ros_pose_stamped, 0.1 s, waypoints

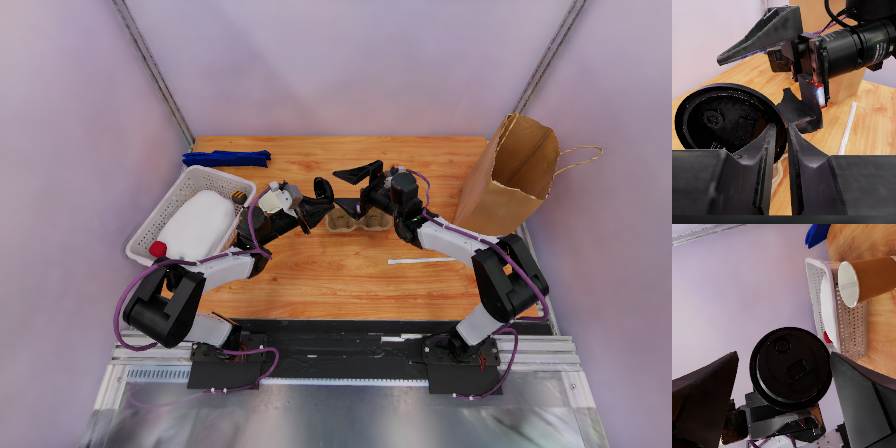R 365 15 237, 63 76 -18, -26 -1 -97, 86. L 309 44 239, 49 -86 16, -87 -49 1, 11. Camera -172 12 954, 51 1 -86, 1 -100 -1
right_pose: {position: {x: 0.3651, y: 0.0149, z: 0.2368}, orientation: {x: -0.693, y: 0.328, z: -0.160, w: 0.622}}
right_gripper: {position: 0.0858}
left_pose: {position: {x: 0.3094, y: 0.0437, z: 0.2391}, orientation: {x: 0.562, y: -0.321, z: 0.656, w: 0.387}}
left_gripper: {position: 0.0107}

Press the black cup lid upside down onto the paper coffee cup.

right_pose: {position: {x: 0.3632, y: 0.0168, z: 0.2327}, orientation: {x: -0.697, y: 0.330, z: -0.151, w: 0.619}}
left_pose: {position: {x: 0.3094, y: 0.0437, z: 0.2393}, orientation: {x: 0.558, y: -0.323, z: 0.661, w: 0.385}}
left_gripper: {position: 0.0038}
